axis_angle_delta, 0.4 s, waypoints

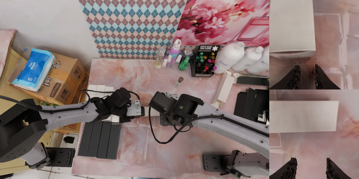R 178 -145 82, 8 -6 -99, 3 -100 7, 38. L 206 5 18, -1 -65 -76, -100 -3 4, 21. Camera 63 2 728, 36 2 -93, 3 -100 -1

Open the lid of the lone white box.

right position: 0.4 -1.0 1.0; rotation: 0.78 -0.47 0.43 4.5; gripper: 3.8
left position: 1.5 -4.7 0.6; rotation: -0.88 -0.33 0.34 6.8; gripper: 2.0
